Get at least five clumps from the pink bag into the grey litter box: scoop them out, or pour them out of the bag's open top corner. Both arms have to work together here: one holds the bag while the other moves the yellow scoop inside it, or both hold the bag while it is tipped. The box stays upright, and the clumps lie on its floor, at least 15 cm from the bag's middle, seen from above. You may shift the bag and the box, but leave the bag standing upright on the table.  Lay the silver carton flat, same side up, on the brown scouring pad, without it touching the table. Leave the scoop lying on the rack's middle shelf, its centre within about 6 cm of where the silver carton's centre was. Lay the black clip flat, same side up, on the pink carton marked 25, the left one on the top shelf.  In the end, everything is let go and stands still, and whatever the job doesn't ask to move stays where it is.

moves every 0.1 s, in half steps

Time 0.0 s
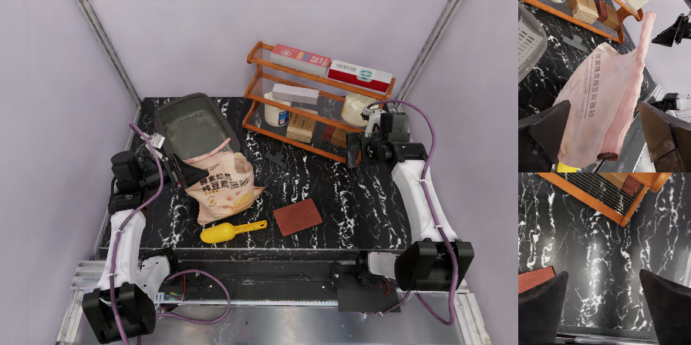C559 R575686376493576564599498513085 L452676360576520561557434451085

L490494497514502499489
L483488495532504498489
L477482490546508497492
L476472486557512498500
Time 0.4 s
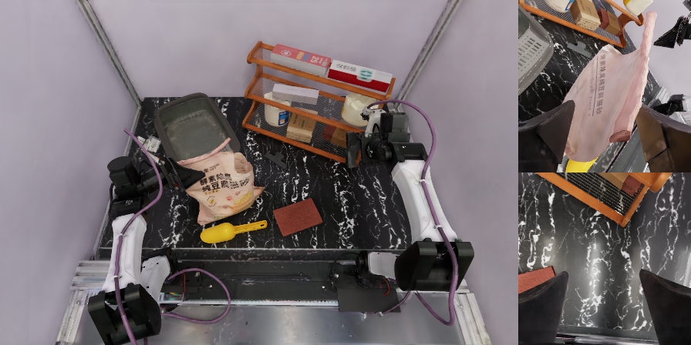C559 R575686376493576564599498513085 L450677360575515564557437448074

L479462486563516499500
L482456484566518499500
L488458481558518503500
L492460481552518505500
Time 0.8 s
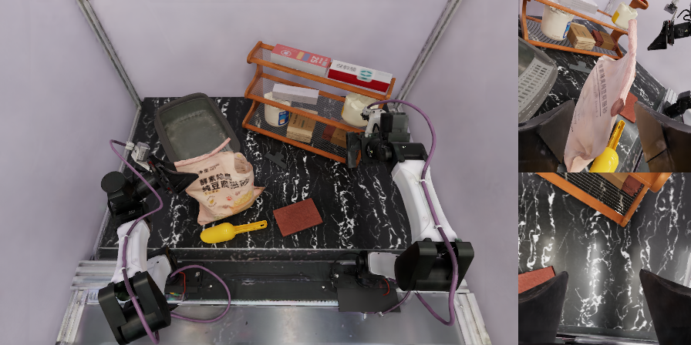C559 R575686376493576564599498513085 L445674360578496563554452431074

L497466480539514505500
L502474480529510505500
L505480481519506505500
L506482482515504506500
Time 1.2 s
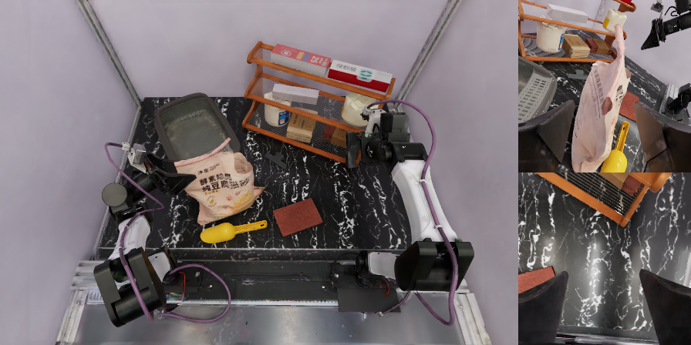C559 R575686376493576564599498513085 L445671359581490558550461423074

L503492488508502504500
L499498493
L499502496
L499504498
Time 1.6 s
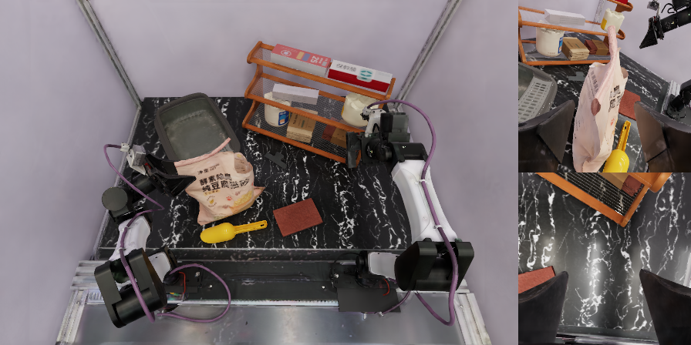C559 R575686376493576564599498513085 L445670357582489557550465421074

L498506501
L498504501
hold
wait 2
R485492520511488501490 L498502504499500498461
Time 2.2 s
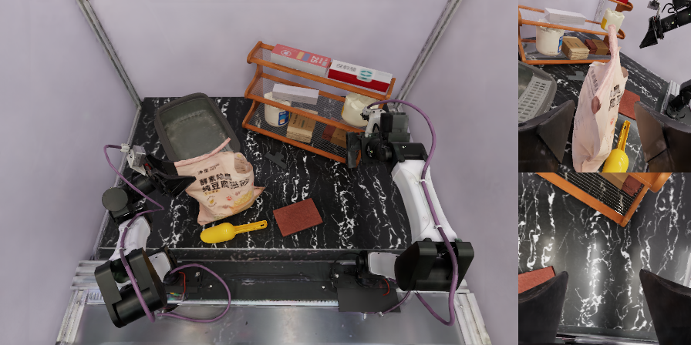C559 R575686376493576564599498513084 L445670357581489557550464421069

R470482539520476502490 L496502508497500500461
R453474560531466504493 L498502507499500498462
R442462576539458505500 L499498506500500500488
R439458584545454505500 L500494503501500502484
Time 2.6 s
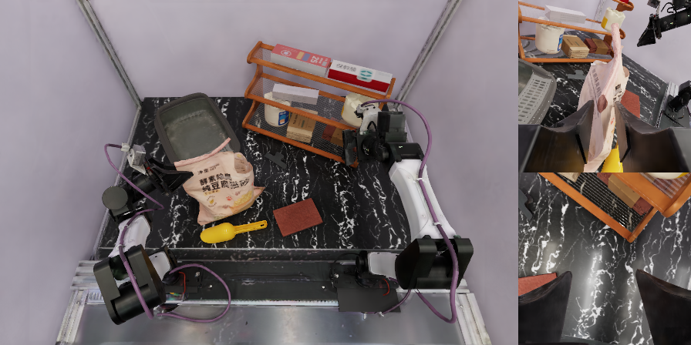C559 R571685380485571568597498524076 L445671358581489557550462422027

R437456585548452503500 L500492503503500500490
R436452583551452503500 L501492502503500500485
R433450580552450502500 L500490503504500502491
R432446579552452502500 L499492506504498502485
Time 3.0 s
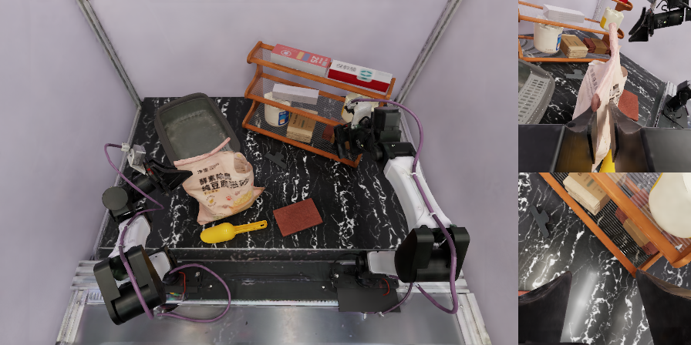C559 R562682391467557575589493544076 L445671357582489557549461422012

R434444577554452501500 L499490506504498502488
R431444574556452500500 L498490507505498503489
R432444569557452501500 L497490510509498505490
R431444564558452500500 L497488510509498505490
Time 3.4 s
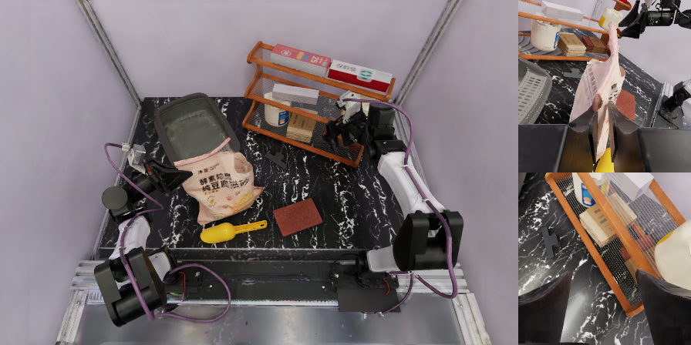C559 R554679401451541577579484559076 L446671357582490557548458423010

R431442561558452500500 L497488510509498505490
R430440557560454499500 L504480512507498509490
R431442551559454497500 L511474517507498512490
R432440546562456498500 L520464522502496516490
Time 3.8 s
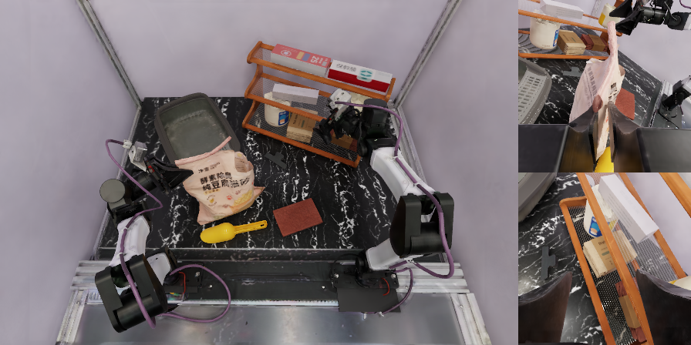C559 R546677408438528573568472568076 L446671358582492556548458423010

R432440543562456498500 L525456529499494518491
R432438540564456498500 L529448541494490522491
R432436536566458497500 L529446551490482523493
R432432533566458497500 L532444561489478529495
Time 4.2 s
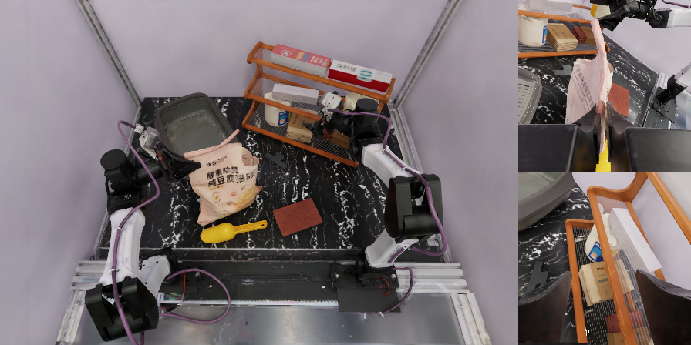C559 R536677415424513563553456573076 L454663360586503550547458422005

R432424530569460497500 L533442565489476531500
R433422527572460497500 L526426556492476532500
R433428522572462497500 L515412545495472527500
R450438511557470498500 L499426528501474517496
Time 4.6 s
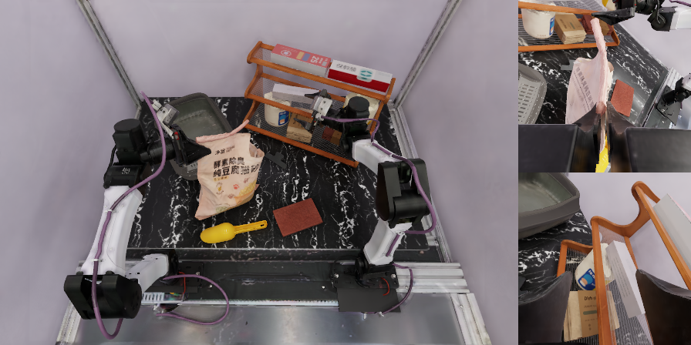C559 R527674419414500550540438568076 L461657367582522554557459429005

R452442507553472499500 L488410514507474509496
R454444503553474499500 L487390503512476503496
R457446506548476500500 L492384499514480499496
R450462501548476500500 L490362490520480497496
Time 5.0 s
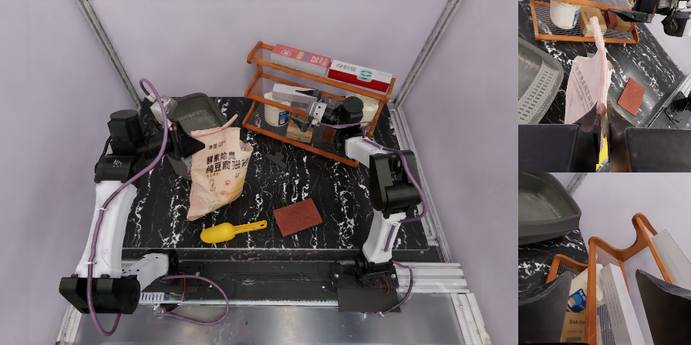C559 R521671420408492539532427560076 L456654368570534563571461441005

R445468498548474500500 L494342479527484492496
R459466496541480501500 L502348480530490487496
R475466497531488501500 L513358485535498483496
R485464497526492500500 L520362487538504480496
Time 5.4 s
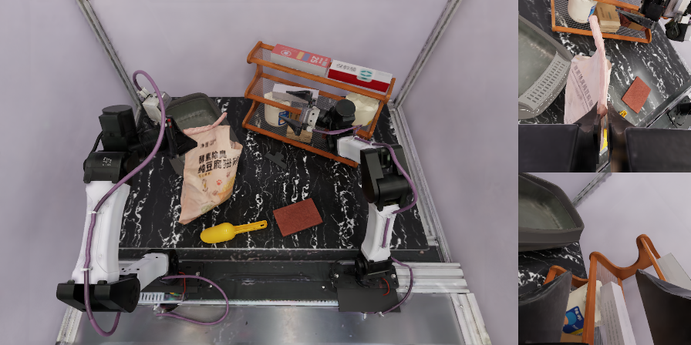C559 R514672420405488528526419553076 L452650366562541567578463450005

R468466495534486501500 L514342479541498481496
R470472498528488501500 L517336479544500478496
R477480500521492501500 L520338487548504477496
R488484497513496500500 L526352495548506477496
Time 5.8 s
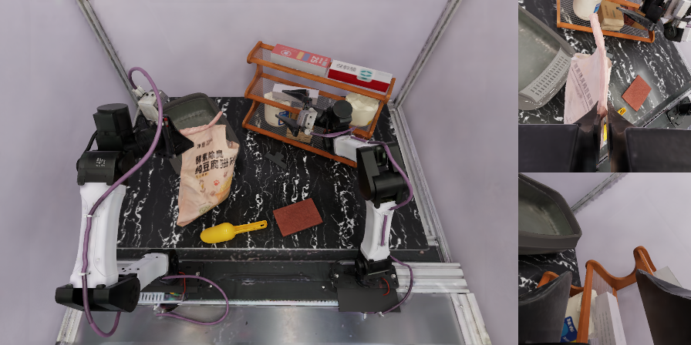C559 R511671419404486523524415547076 L451647364559543568581464453005

R475480494524490502500 L516338485548500477496
R476482496521490501500 L516338485548500477496
R480484498518492501500 L520338487548502477496
R489484499511496501500 L525350493549506475496
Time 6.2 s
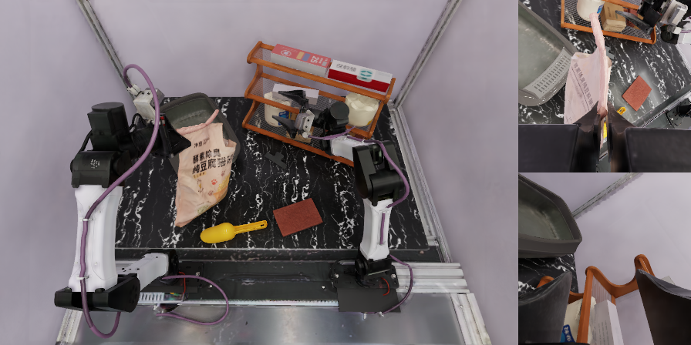C559 R508671418403485518522413543076 L450644363556544570583465456005

R489478499514496502500 L522352493547504476496
R490478500514496502500 L522356496547504476496
R492480503511498501500 L523356494547506476496
R468492492518490504500 L513336487550500476496
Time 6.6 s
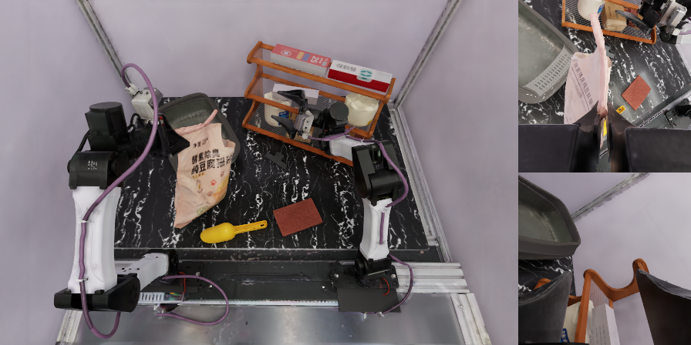C559 R507671418403484516521411541076 L449643362555544570583465457005

R469492493517492502500 L514338489551500478496
R472492494514492502500 L517340492551502478496
R486488498508496501500 L520354497551504478496
R471484489518490504500 L510346490550498479496
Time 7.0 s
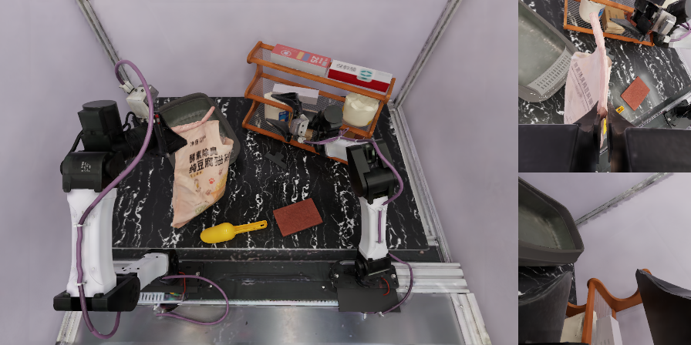C559 R503672416402483511520410538076 L449639360554544572584466458005

R475484494518492504500 L510348490550498479496
R479488496515494503500 L512348493550498479496
R473494491514492502500 L512346493551498478496
R482486494512494503500 L513354497551500478496
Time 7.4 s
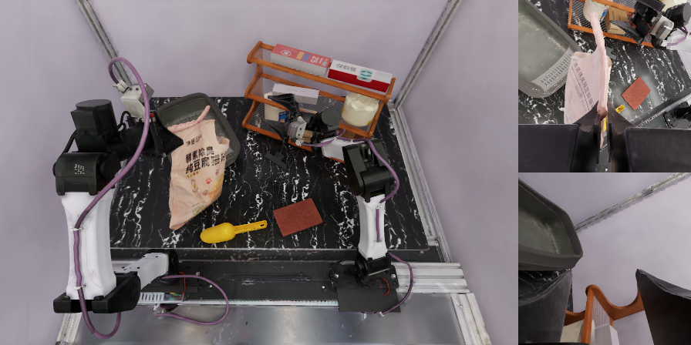C559 R500673415402482506519408534076 L447636358551544574586467461005

R462496484515490503500 L505336486551494481496
R469496486512492503500 L507342489552496479496
R475494491510494503500 L509348493552498479496
R466494483514492505500 L503342488552494479496
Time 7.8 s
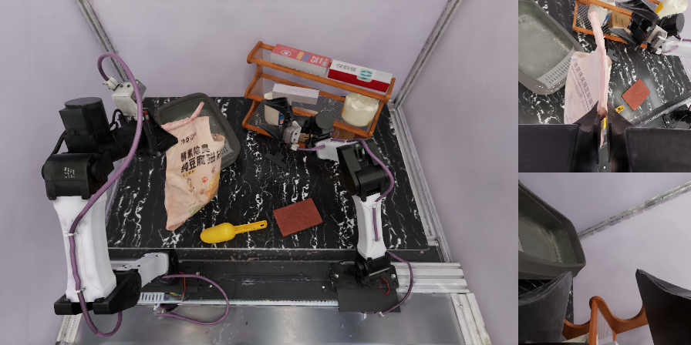C559 R495674412402482501518407532076 L445632356548544576587467464005

R474490490514494505500 L505350491551496481496
R481492495511496504500 L511352491551498481496
R474496490510494503500 L509348488552496482496
R469494483510494503500 L502342486552492482496
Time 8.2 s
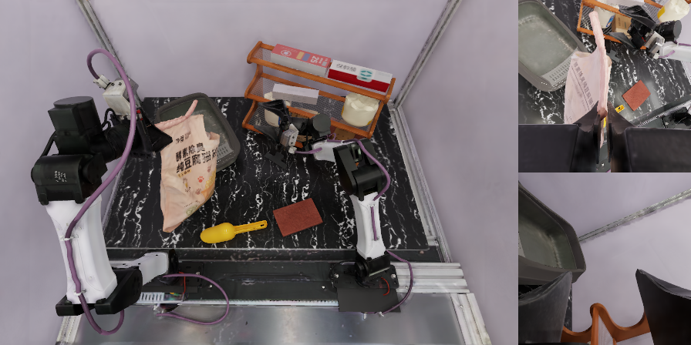C559 R493675410402481498518406530076 L443628354545544578589468467005

R473492488510494503500 L504346489552492482496
R468498482508494504500 L503346488553492484496
R467502480508494504500 L503352490553494484496
R462504477507494505500 L502354493550494483496
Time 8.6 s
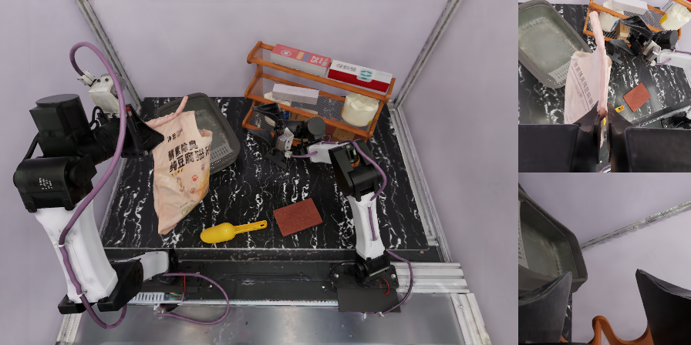C559 R488676406402481494517405528076 L441622351540544581591469472005

R460508475505494503500 L503358495552494485496
R458510472504494502500 L512368499552500485496
R460514475 L517378505552502485496
R463518476501498502500 L517386509552504485496
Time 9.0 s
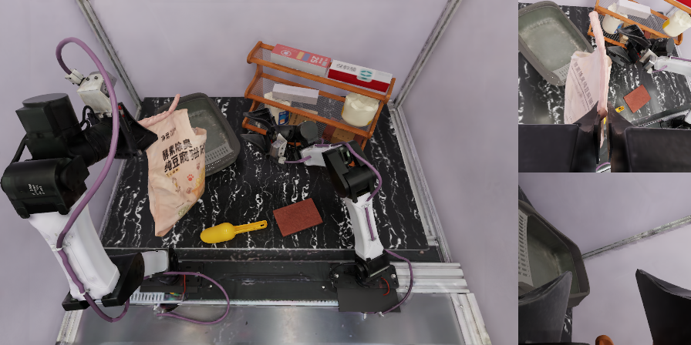C559 R481677400403480487516404525076 L438619348536544582592469476005

R463522476498498501500 L520386512552504485496
R464520477 L520382515553506487496
R466522479495500504500 L521380517555506485496
R466526479494502502500 L519382518555506485496
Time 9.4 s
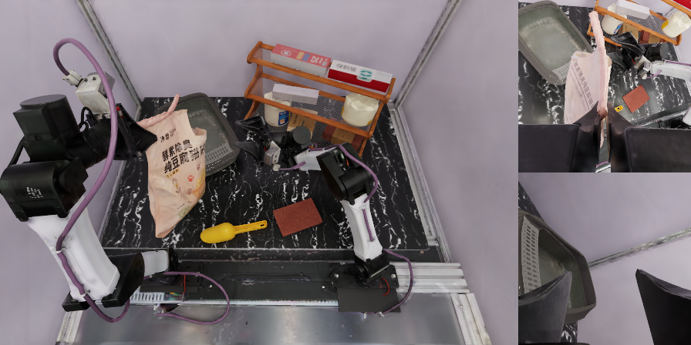C559 R475680394403481482514404525076 L439617347536543583592468477005

R465524482494502502500 L517392522551506488496
R467524480492504503500 L515400526548506490496
R467524480492504503500 L513406530546506494496
R467526480491506502500 L507414535544504498496
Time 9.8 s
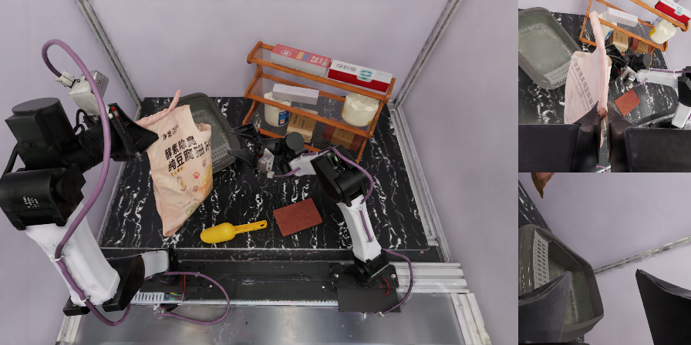C559 R469683388404481480513405527076 L441614345539537584589463474005

R467526480491506502500 L501422537542502502496
R469524483494506502500 L496428536539500505496
R471520489494506502500 L494436535536498504496
R478520494494506502500 L493442531532498505496
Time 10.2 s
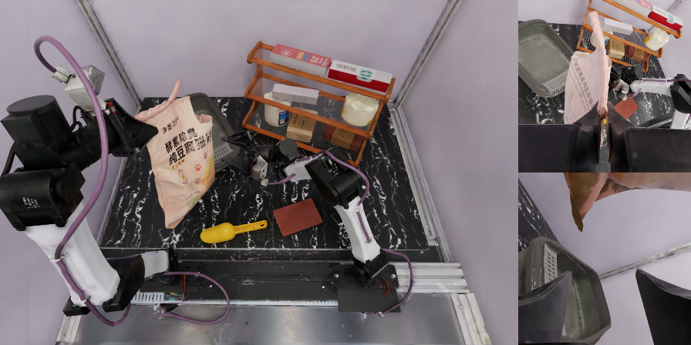C559 R464686383404480478513405528076 L441610347540532586589464472005

R487518503493508501500 L494450528529498505496
R488516504493506501500 L494456525525498506496
R490512503494506502500 L494460522521498504496
R487512503494506502500 L495464519521498504496
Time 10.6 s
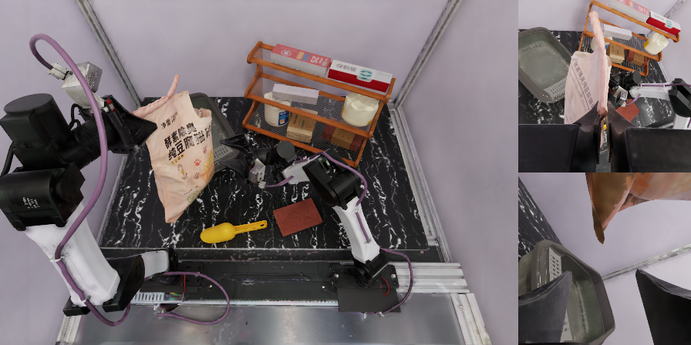C559 R463687381404480478513405530076 L441609348540529587589465470005

R484512500494506502500 L495466519519498505496
R486512498496506501500 L495466519519498505496
R488510501496506501500 L495466519521498504496
R494510505496506501500 L492464519520498502496
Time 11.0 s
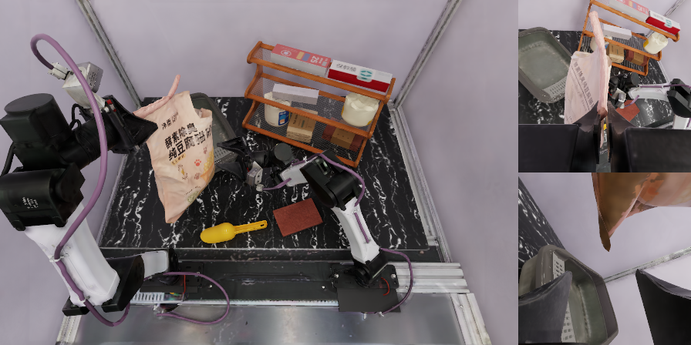C559 R461688379405480478513405530076 L442609348540529587589466470005

R497508510496506501500 L492464519520498502496
R499508511496508501500 L494464518520498502496
R499508511496508501500 L496464518520500502496
R499508511496506501500 L496464518520500502496
R497506510496506501500 L496464518520500502496
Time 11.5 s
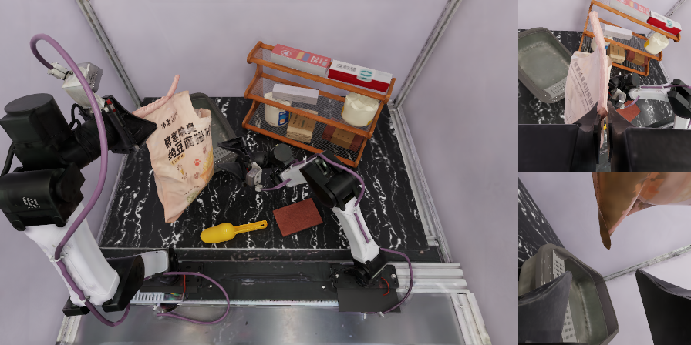C559 R461689379404480479513406530076 L441609348540529587589466470005

R498504507 L498464517520500502496
R498500504 L500464516520502502496
L501464517520502502496
L502464516520502502496
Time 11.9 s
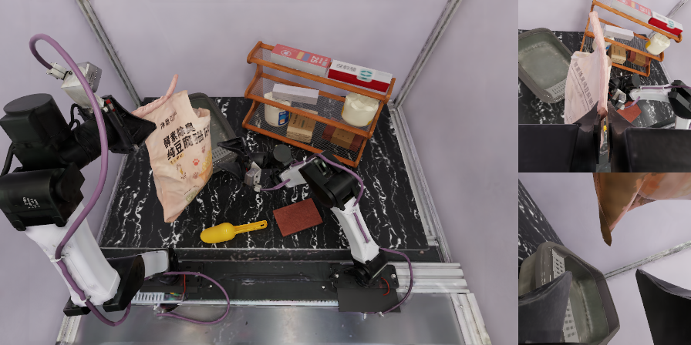C559 R460689380404479482514406531076 L441609348539529587590466471005

L502464516520502502496
L502464516518502501496
R485482494502498499500 L498464517518500501496
R469462489506496498500 L498464517518500501496
R452450487507496499500 L501464517518502501496
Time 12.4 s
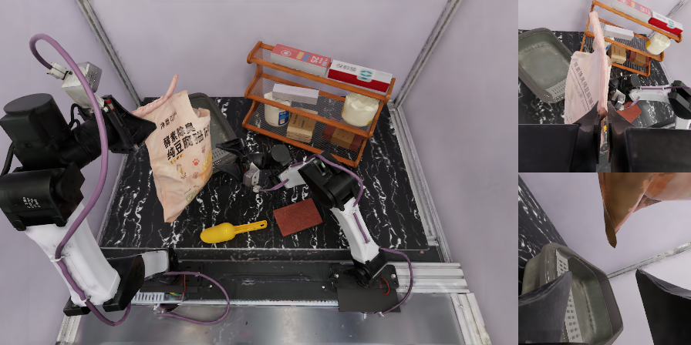C559 R458691379404481481512406533076 L441609348539529587590466471005

R442430487511496501500 L502464516520502502496
R441424490511498504500 L501464514520502502496
R448430492511500504500 L501464514520500502496
R465442497508502504500 L498464514520500502496
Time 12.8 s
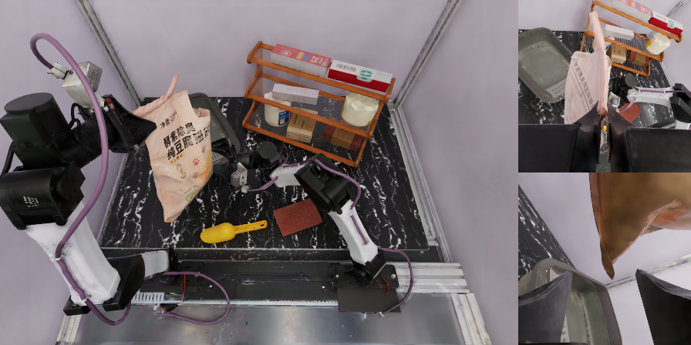C559 R449687377404482478510406531076 L441609348539529587590466471005

R472446499508502504500 L498464514520500502496
R476450501508504504500 L498464514520500502496
R474448500508502507500 L498464514520500502496
R477450500508502507500 L498464514520500502496
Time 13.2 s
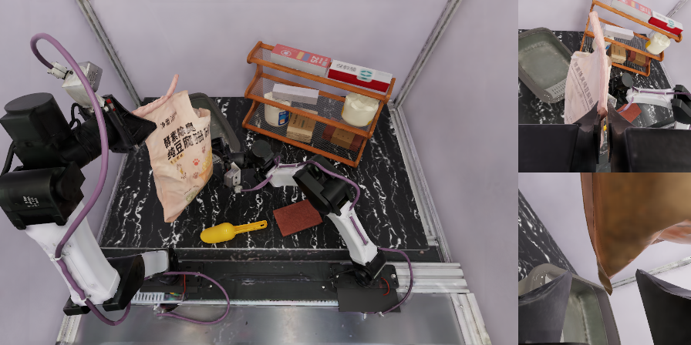C559 R445686376404483479510405531076 L441609348539529587590466471005

R478452497508500507500 L498464514520500502496
R479460496507500505500 L498464514520500502496
R480464498507500505500 L498464514520500502496
R483468501505500503500 L498464514520500502496
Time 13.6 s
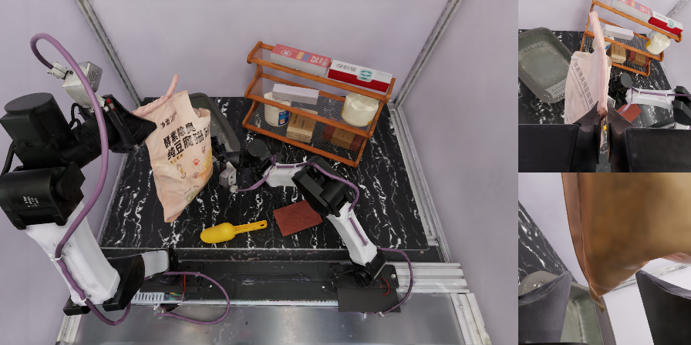C559 R442682375404482479511405530076 L441609348539529587590466471005

R487472503505500503460 L498464514520500502496
R492476503505500503460 L498464514520500502496
R495480504505500503466 L498464514520500502496
R496486501504500502488 L498462517518500501496
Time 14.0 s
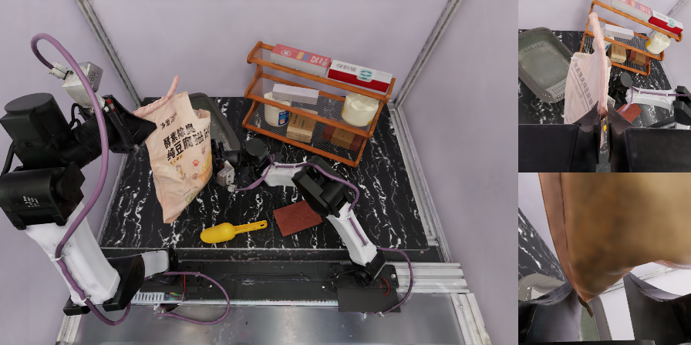C559 R441681376404482479512405529043 L441609348539529587590467471005

R494486499504500502488 L498462517518498501496
R494486499504500502488 L498462517518500501496
R494486499 L498462517518500501496
R494486499 L498464517518500501496
R496488498 L500464516518500501496
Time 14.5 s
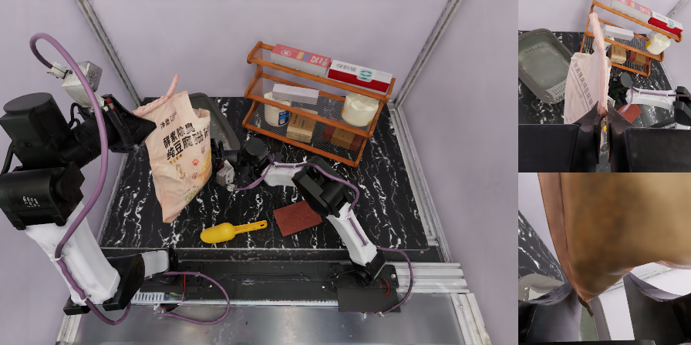C559 R441680376404481480512405529043 L441609348539529587590467470005

R496490498 L500466516518500501496
R496492495 L500468516518500501496
R496492495 L500468516518500501496
R498494494 L500468516517500499496
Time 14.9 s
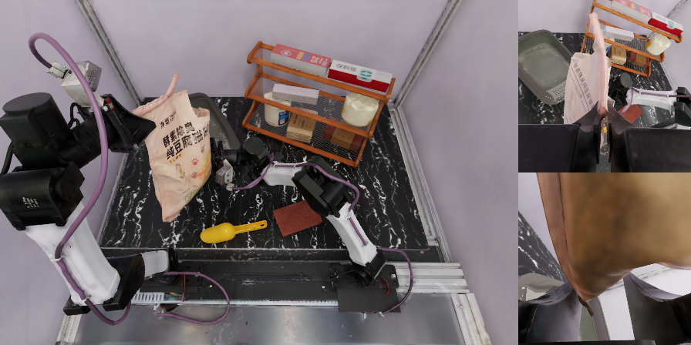C559 R440680377404481481512405529043 L441608348539528588590467470005

R499494493 L500470516516500500496
R499496493 L500470516516500500496
R499496493 L500470516516500500496
R499496493 L500470516516500500496
R499496493 L500470516516500500496
R499496493 L500470516516500500496
R499496496 L500470516516500500496
R499496496 L500470516516500500496
R499496496 L500470516516500500496
R499496496 L500470516516500500496
R499496496 L500470516516500500496
R499496496 L500470516516500500496
R499496496 L500470516516500500496
R500496497 L500470516517500502496
R500496497 L500470516517500502496
R500496497 L500468516517500502496
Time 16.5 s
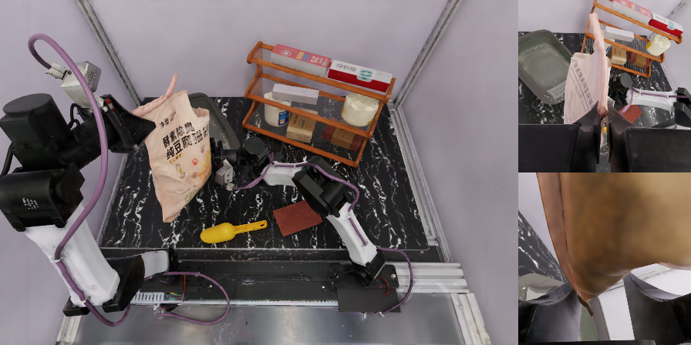C559 R440680376404482480512405529043 L441608348539528588590467471005

R500494497 L500468516517500502496
R500494497 L500468516517502502496
R495498491498496501505 L494474522514498499496
R489502483493494501500 L488482527512494499496
